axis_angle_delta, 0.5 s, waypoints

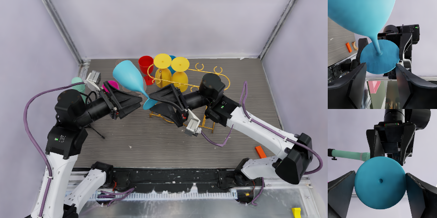R 168 68 408, -36 93 3, -3 -4 100, 75. L 168 124 424, 59 -80 -12, -13 -24 96, 45. Camera -170 25 965, 50 2 -87, -1 -100 -2

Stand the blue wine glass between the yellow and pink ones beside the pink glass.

right position: -0.1 -0.2 0.2; rotation: 0.24 -0.45 -0.86 2.6; gripper: 3.5
left position: 0.7 -0.3 -0.3; rotation: 0.01 0.96 -0.27 1.6; gripper: 4.6
